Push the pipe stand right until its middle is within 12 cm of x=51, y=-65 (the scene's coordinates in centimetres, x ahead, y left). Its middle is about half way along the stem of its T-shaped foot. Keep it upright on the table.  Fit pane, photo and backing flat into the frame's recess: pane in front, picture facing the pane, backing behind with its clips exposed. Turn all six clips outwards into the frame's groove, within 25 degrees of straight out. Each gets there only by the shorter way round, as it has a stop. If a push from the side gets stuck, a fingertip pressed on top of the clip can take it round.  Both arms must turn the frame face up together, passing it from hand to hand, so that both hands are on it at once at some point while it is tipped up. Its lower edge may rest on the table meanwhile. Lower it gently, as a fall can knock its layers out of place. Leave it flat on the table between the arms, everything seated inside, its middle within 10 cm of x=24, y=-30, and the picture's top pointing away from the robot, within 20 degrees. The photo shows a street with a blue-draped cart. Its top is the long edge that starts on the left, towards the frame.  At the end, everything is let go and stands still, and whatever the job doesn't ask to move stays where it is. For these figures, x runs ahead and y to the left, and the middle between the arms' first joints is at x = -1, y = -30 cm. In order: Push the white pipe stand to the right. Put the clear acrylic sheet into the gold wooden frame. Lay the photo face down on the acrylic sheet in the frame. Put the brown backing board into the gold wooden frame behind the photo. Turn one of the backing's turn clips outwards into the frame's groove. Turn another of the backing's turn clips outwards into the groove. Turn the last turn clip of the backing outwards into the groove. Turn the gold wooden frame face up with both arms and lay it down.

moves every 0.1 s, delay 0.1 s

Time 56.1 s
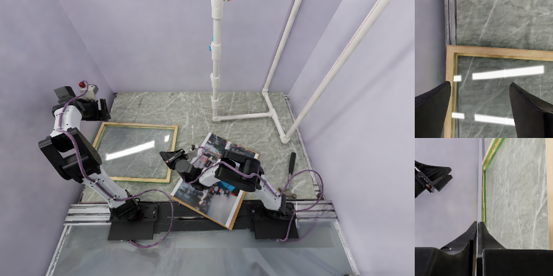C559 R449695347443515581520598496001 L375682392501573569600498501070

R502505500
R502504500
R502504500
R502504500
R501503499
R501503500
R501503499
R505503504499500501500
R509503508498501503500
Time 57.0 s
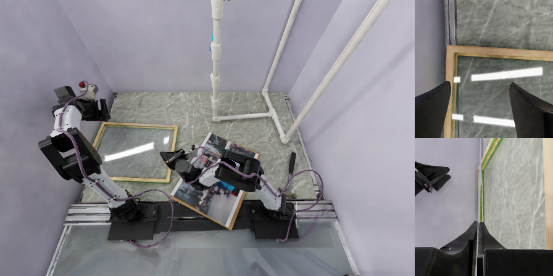C559 R449695347443516581521598496001 L375682392501573569600498501070

R509503508498501503500
R508500507498501504499
R508498507497502506499
R507497507498502506499
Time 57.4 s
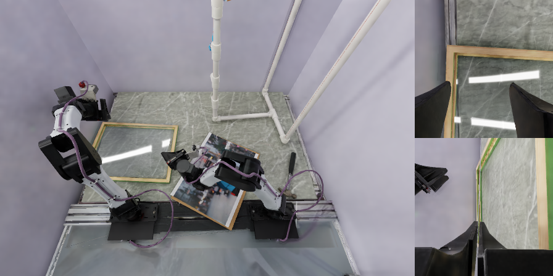C559 R451696347443516581522597496002 L375682392501573569600498501070

R506496507498502506499
R504496507499502504499
R503496507500501504499
R503496507500501502499
R502497506501501501499
R499497505502500500499
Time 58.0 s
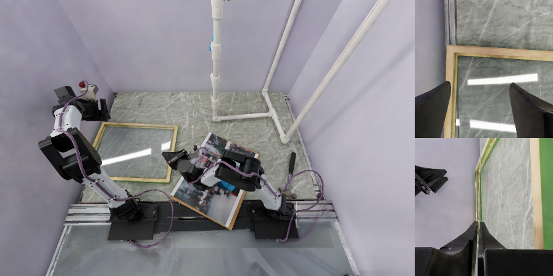C559 R452697347444517581522598495002 L375682392501573569600498501070

R497498504503500498499
R495498503503499498499
R492498503
R490498503501499500499
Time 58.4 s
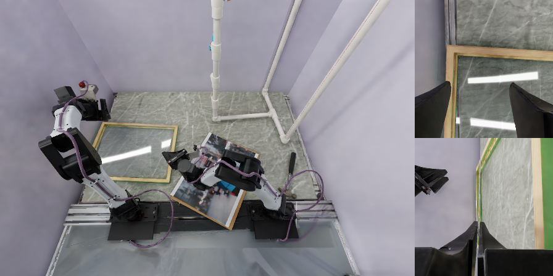C559 R452697348444516581522598496002 L375682392501573569600498501070

R488498502
R490498501
R492497501
R494498500
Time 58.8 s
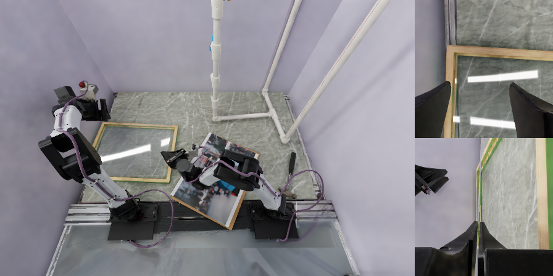C559 R450697348444516581522598496002 L375682392501573569600498501070

R494498500
R494498500
R494498500
R495498500
R497498499
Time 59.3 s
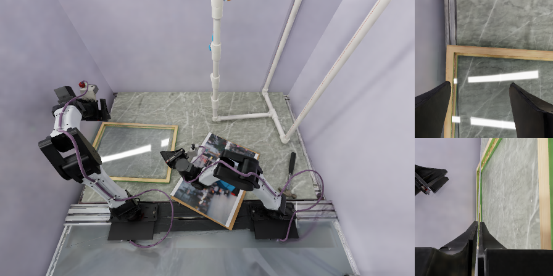C559 R449697348444516581522597496002 L375682392501573569600498501070

R498498499
R498499499
R498499499
R499499499
hold
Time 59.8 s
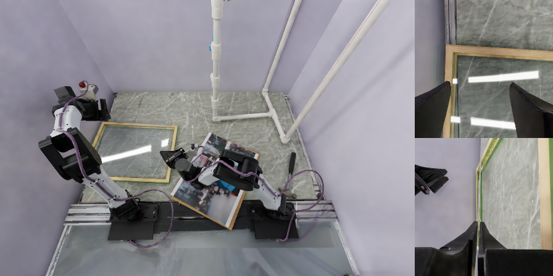C559 R449697349444516581522597496002 L375682392501573569600498501070

hold
R502498499498500502499
R505497499496501504499
R506496498495502504499
R507496498495502506499
R508495499494502507499
R509494500495503506499
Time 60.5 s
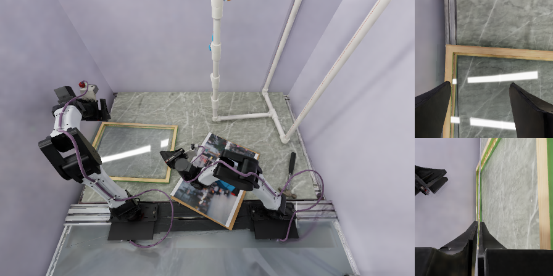C559 R449697349444516581522597495002 L375682392501573569600498501070

R509494501496503506499
R508492500496503506499
R508492500496503506499
R507492500497502506499
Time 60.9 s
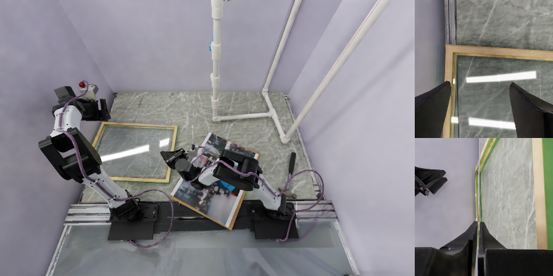C559 R449698348444517581521598494002 L375682392501573569600498501070

R507492500497502506499
R507491500497502506499
R506491500497502505499
R504490501498502504499
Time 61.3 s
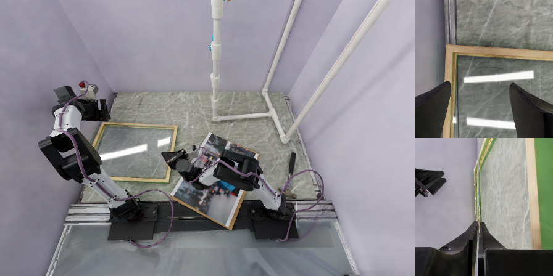C559 R450698348444518581521598492002 L375682392501573569600498501070

R501490502499502504499
R500492502500502504499
R500493502500501504499
R500493502500501503499
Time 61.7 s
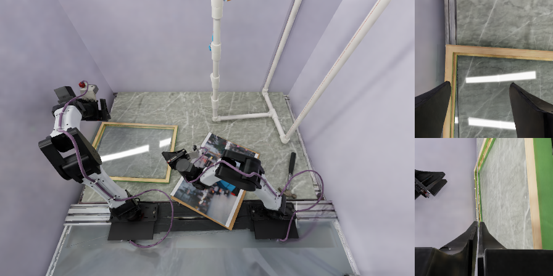C559 R451698348444519581520597491002 L375682392501573569600498501070

R500493502501501503499
R500494502501501503499
R500494502
R500495501
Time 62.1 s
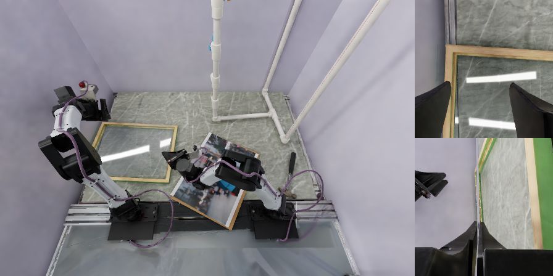C559 R451697348445519581519598490001 L375682392501573569600498501070

R499495501
R499496501
R499496500
R499496500
R499496500
R499496500
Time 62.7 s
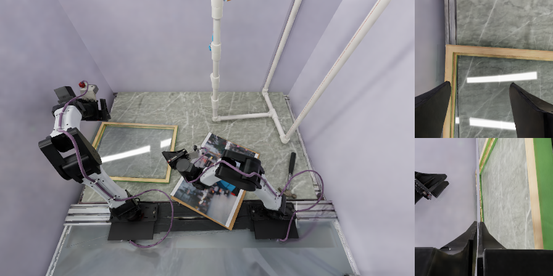C559 R451697348445519582519598490001 L375682392501573569600498501070

R498496500
R499497500
R499497500
R499498500
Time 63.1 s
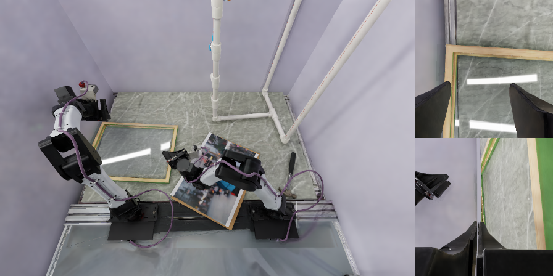C559 R451696348445518582518598491001 L375682392501573569600498501070

hold
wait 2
R498501500501499499500
R498501500503499498500
R497502499505498497500
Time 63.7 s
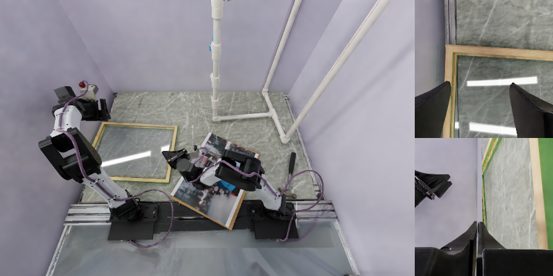C559 R451696348445517582517598491001 L375682392501573569600498501070

R496503499505498496500
R494504499504498497500
R492505499503498498500
R491506499
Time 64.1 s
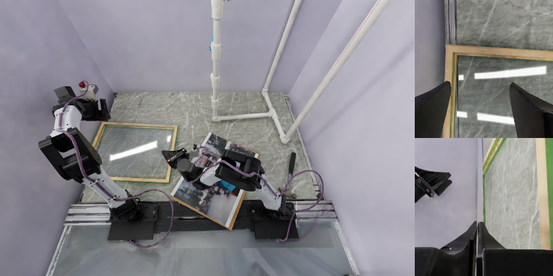C559 R451695348445515582520598496001 L375682392501573569600498501070

R488506499
R489505499
R490505499
R492505498
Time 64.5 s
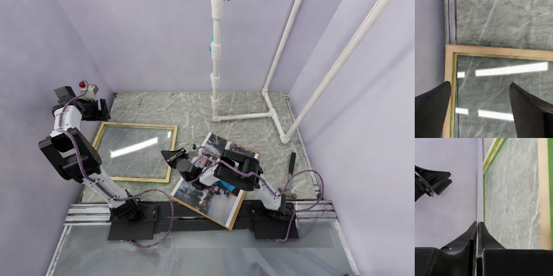C559 R450695349445514582520598497001 L375682392501573569600498501070

R492505498
R492505498
R492505498
R493504498
R496504499
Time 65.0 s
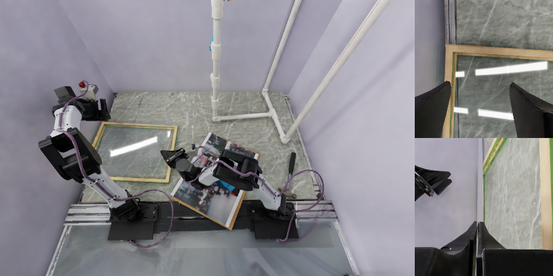C559 R449696349444514582520598497001 L375682392501573569600498501070

R499503499
R500503499
R500503499
R500503499
R500503499
R500503499
R500502499
R500502499
R500502499
R500502499
R500502499
R500502499
R500502499
R500502499
R500502499
R500502499
R500502499
R498501500498500497514
R495499500498500495514
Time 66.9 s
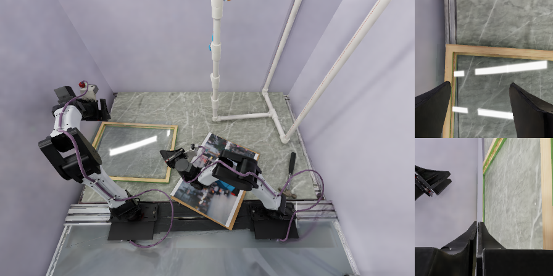C559 R449696349444514582521598497001 L375682392501573569600498501070

R495500500498500488526
R493492501500500485515
R493490501501500482523
R494486501502500480513
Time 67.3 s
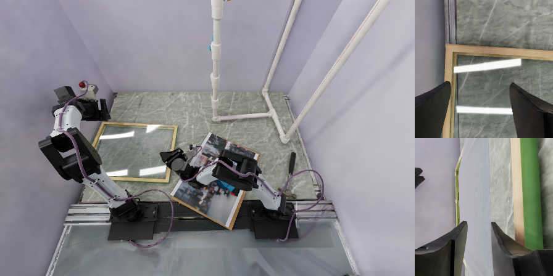C559 R449705349448528581538592493029 L375682392501573569600498501070

R495484502502501479516
R498491501502501476507
R500493502502502475507
R502496502501502473500
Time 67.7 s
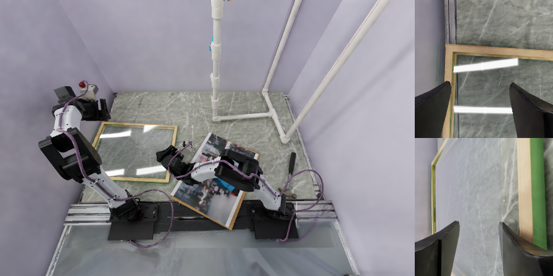C559 R447706349454540580558581493046 L375682392501573569600498501070

R507494502502503479500
R511493503502503485500
R517497502502504489500
R518494503502505491500
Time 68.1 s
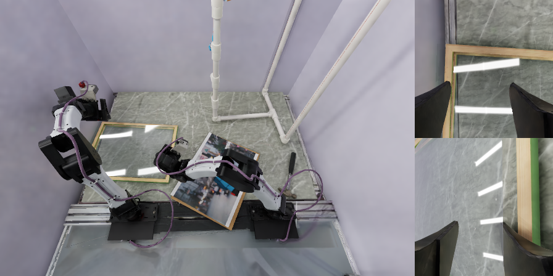C559 R448708348463549579574566493048 L375682392501573569600498501070

R519488504503506492500
R523486504503506491500
R524473504503506493500
R523459505504506496500
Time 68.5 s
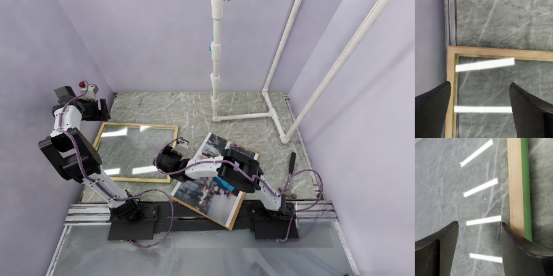C559 R451708348468553579579560492048 L375682392501573569600498501070

R518460505504505499500
R512463507505505502500
R506469508505504504500
R504475508505504504500
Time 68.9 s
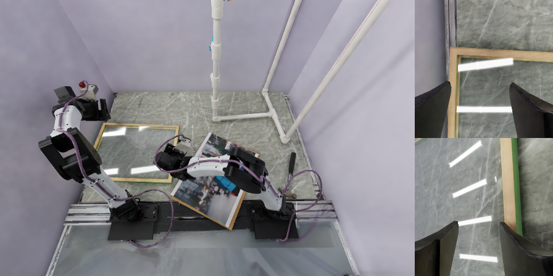C559 R456704347473555579583555491048 L375682392501573569600498501070

R502475508505504505500
R501474508506504506500
R500475508505504506500
R500480506504503505500
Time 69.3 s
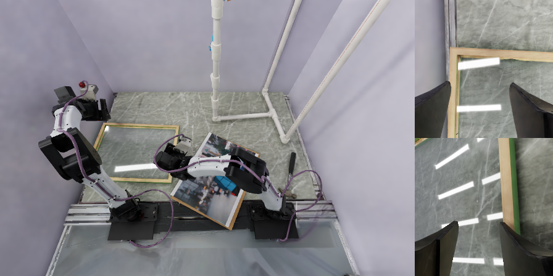C559 R456703347474554580583554490048 L375682392501573569600498501070

R499489504503502504500
R498497502
R499503500
R500506500
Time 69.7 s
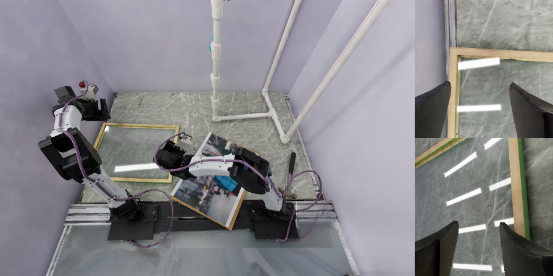C559 R456697349473549583580559491048 L375682392501573569600498501070

R501507499
R501507499
R500506499
R500505499
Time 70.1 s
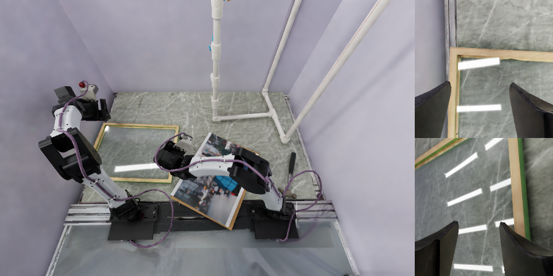C559 R456697349473549583580559491048 L375682392501573569600498501070

R500504499
R500504499
R500504499
R500504499
R500504499
R500504499
R500504499
R500504499
R500504499
R500494489500497498500 L512500491499502499495
R500485479501495496500 L524500482497503498495
R500476469502493494500 L535500473496505498500
R500473471502494495500 L531495477497505498500
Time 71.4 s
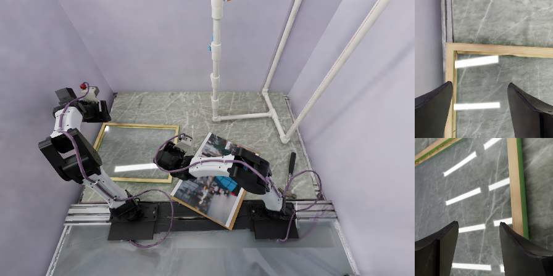C559 R456698347473550582581558492048 L377684389502574567600496501065

R504468468503493493500 L534493477498506499494
R508466468505494492500 L535497476497506498494
R510467464506493489500 L541503469495507497500
R509471471506495491500 L534502476496506498500
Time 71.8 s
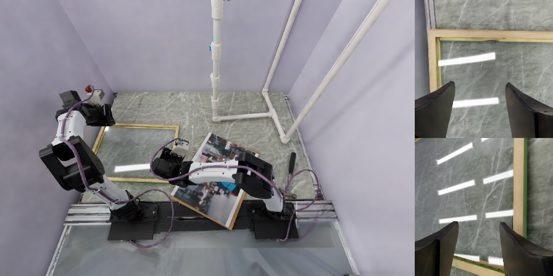C559 R456695338470552580585552498048 L385682383505575566600496498060

R511474472506494489500 L534501476496507498494
R514475475506495489500 L535501474496507498494
R515474472507494487500 L540505469494507497500
R512472478506495491500 L534503474495506497500
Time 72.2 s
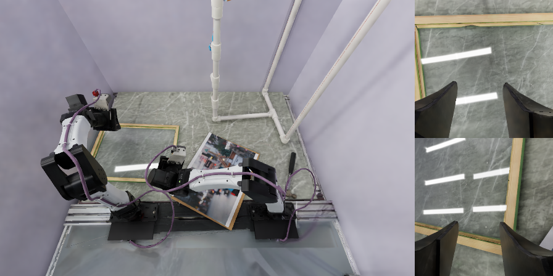C559 R458694326470554579591541507048 L396682375510577563599493492054

R512471476507495491500 L533502474495506497494
R513471478507495491500 L534504473494506497494
R514471476508494489500 L540507467493507496500
R511471481507495492500 L534506472494505497500
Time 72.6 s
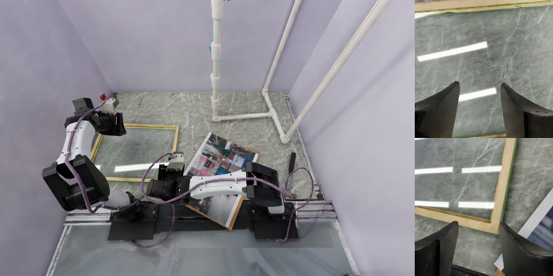C559 R462693318470555578594529515048 L405681368515579560599492486048

R511470482508495492500 L533505472494505497495
R513471484508495492500 L533506471494504497495
R515472481509494490500 L538508466492505496500
R511472484508495493500 L531508471493503497500
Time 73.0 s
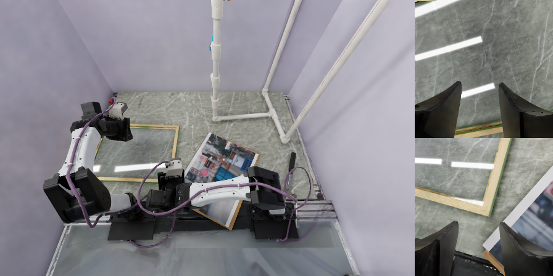C559 R465693311471555578596518523048 L415681361520580556597490480044

R512472484508495493500 L529507471493503497494
R513473486509495492500 L530509470492502497494
R515473484510494490500 L536511466491504497495
R511473487508495493500 L529509471492502498500
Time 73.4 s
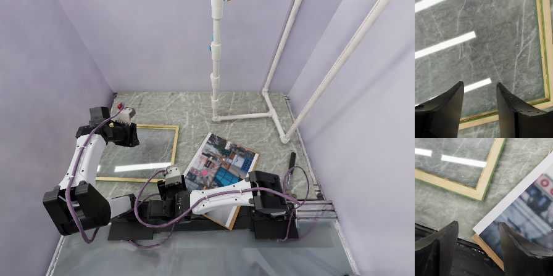C559 R469693305471555578595506531048 L425682354525581552596487475038

R512473488509495493500 L528508471492502498494
R513475490509495492500 L528510470492501498494
R515476488510494490500 L534512465491503498500
R511475489509495493500 L527511471492502498500
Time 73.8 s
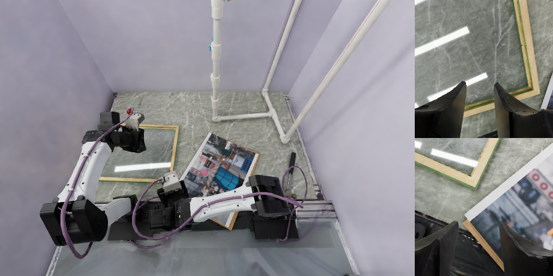C559 R473692300472555579593494537048 L435682346529583548594484470032

R511476490509495493500 L526510472492501498494
R512478491510495492500 L526512472491501499494
R514480490511494490500 L532514466490502499500
R511480492510495492500 L525512472492501499500
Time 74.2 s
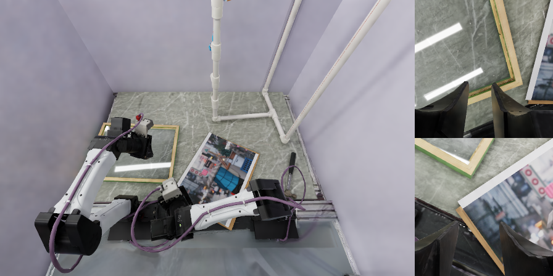C559 R476692295472553580589484542048 L445683339534584543592481465027

R510482492510494491500 L523512473492500499495
R511484493510494490500 L523514473492499500495
R512486492512493488500 L529517469491501500500
R510487493510495490500 L523515474493501500500
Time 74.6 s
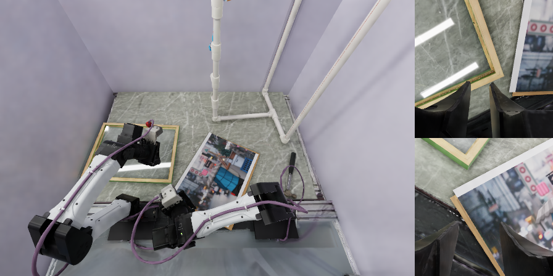C559 R479691292471552580584474547048 L454685331538585537589477461022

R509489493511494490500 L520519478494499500500
R510491494512494489500 L520523481494498500500
R511493493513493487500 L526529479494500499500
R510493495512495489500 L521522486496500499500
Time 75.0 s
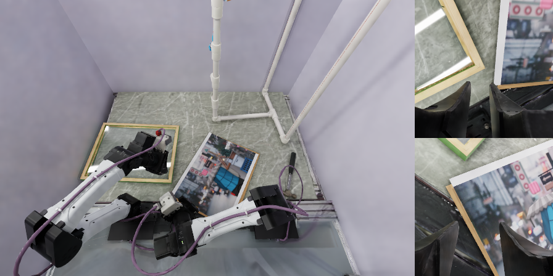C559 R482691288471550581578464551048 L462690322540587529587474459022

R510494496512495488500 L519526491497499498500
R509493496512494488500 L518530494498499498500
R509492495513493487500 L520539490497501498500
R507490495511494490500 L517531492497502499500
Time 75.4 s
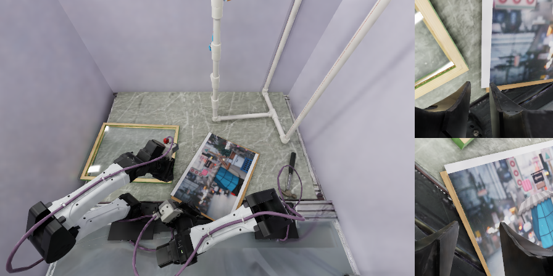C559 R486693286472548583571452552048 L467698316542588524585471457022

R509492494514493487500 L513528499499501498500
R510494492516491485500 L511528504500501497500
R512497490518490481500 L508524503
R513499489519488479500 L506516501
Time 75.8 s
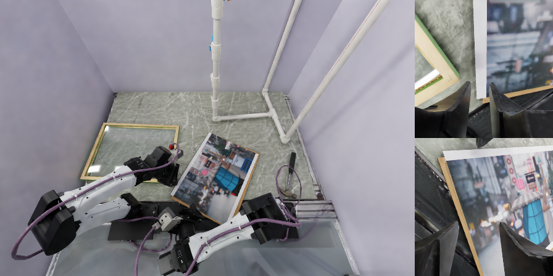C559 R489695283471545585561440552048 L470708314542588520585469456022

R513500491520489478500 L507504502
R512499493520489479500 L506501502
R507494497516492485500 L503503499
R506494498515492486500 L502503498
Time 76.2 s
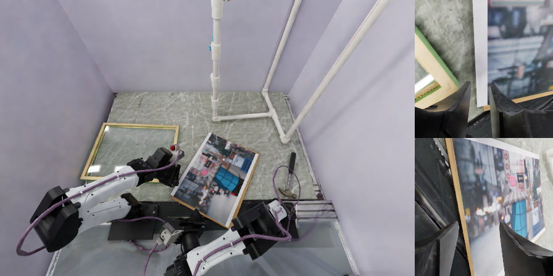C559 R493699280471539587541423548048 L471709315544587521584468455022

R503493498514493488500 L500504497
R503494498514493488500 L499503498
R502495497513493489500 L499502498
R502494498511494491500
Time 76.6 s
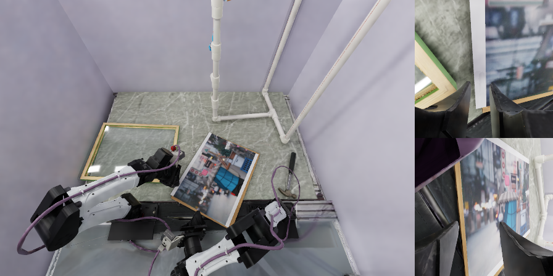C559 R496702279471535589530415543048 L472710315545587520583468455022

R500492500510495493500
R500494501509496493500
R500495501509496493500
R499494500508496494500
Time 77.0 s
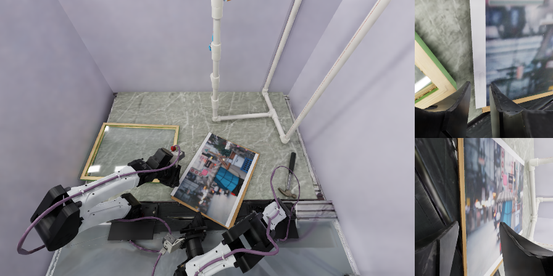C559 R497704279471533590523411540048 L472710315545587520583468455022

R498490499507496495500
R497488499506496497500
R497487499506496497500
R497487499506497498500
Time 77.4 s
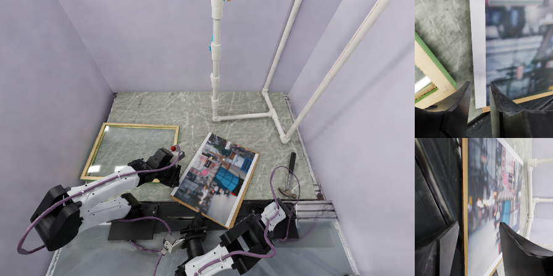C559 R497705279472532590520410538048 L472710314545587520583468455022

R497487499506497498500
R497489500505497499500
R499492501503498499500
R500496501
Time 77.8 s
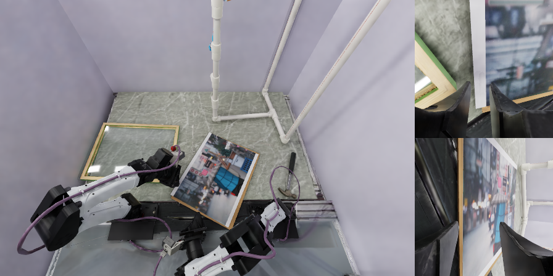C559 R496703278470529591518408535048 L472710314545587520583468455022

R501498501
hold
hold
hold
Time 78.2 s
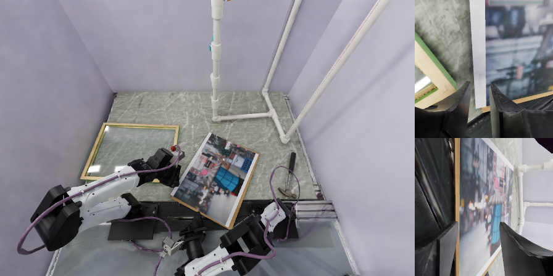C559 R496702279469528591517408534048 L472710314545587520583468455022

L496507493494500503500
L493515485489501506500
L494517486488501506500
L496515489490501505500
L499510494494501502500
L501507498496501501500
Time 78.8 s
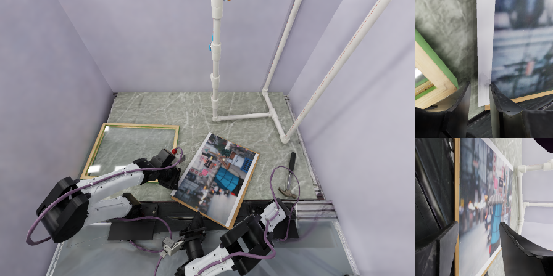C559 R496702279469528591517407534048 L470715311539592511585469458022

L502505499
L502505500
L501505500498500501478
L501505500498500501478
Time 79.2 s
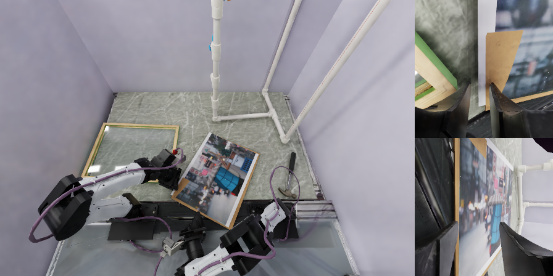C559 R496702279469528591517407534048 L470715311538592510585469458022

L500505500499500501486
L497504501500500502495
L497504502
L497504502
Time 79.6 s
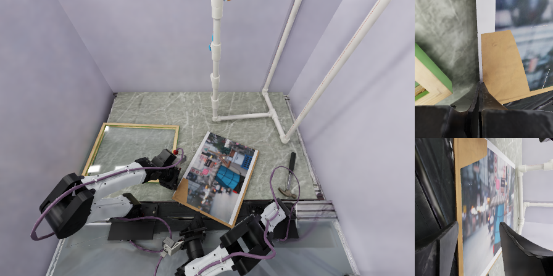C559 R496702279469528591517407534048 L471716310540591508585466459000

L497504502
L497497502495500505500
L497488501489500508500
L497481502484500511500
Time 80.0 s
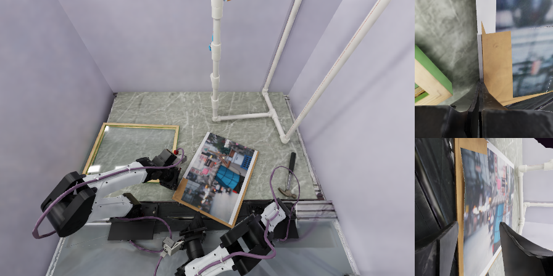C559 R496702279469528591517408534048 L471716310538592506585467459000

L497474502481500511500
L498471502481500510500
L497469499480500509500
L497476494484501506500
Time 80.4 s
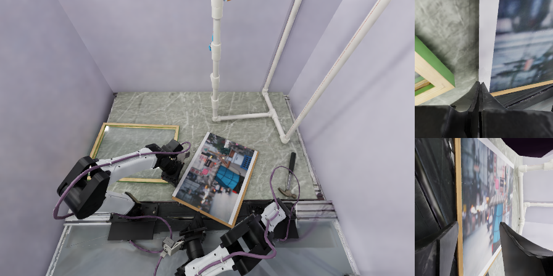C559 R496702279469528591517408534048 L471711312527596492589472465000

L496482492488501503500
L496488491492500501500
L498490495495500499500
L501490499497500498500
